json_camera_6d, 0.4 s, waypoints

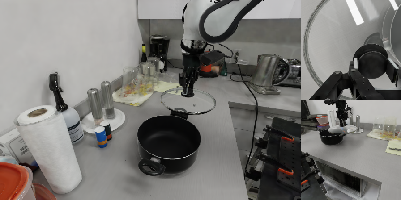R 166 -42 658, 1 88 48, -70 35 -63, 46. Camera 494, 0 -87 -48
{"arm": {"position": [0.166, -0.042, 0.658], "rotation": [0.718, 0.322, -0.617, -0.696, 0.350, -0.627], "gripper": 0.046}}

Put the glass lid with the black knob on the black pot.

{"arm": {"position": [0.063, 0.030, 0.533], "rotation": [0.719, 0.340, -0.607, -0.695, 0.348, -0.629], "gripper": 0.006}}
